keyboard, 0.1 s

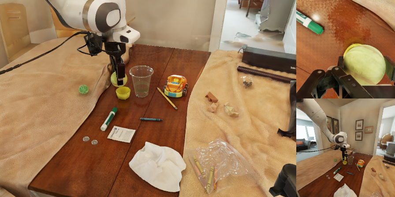R -117 505 843, 0 100 0, -34 0 94, 64. Camera 595, 0 58 82, 100 0 0

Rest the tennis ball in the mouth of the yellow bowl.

> x40
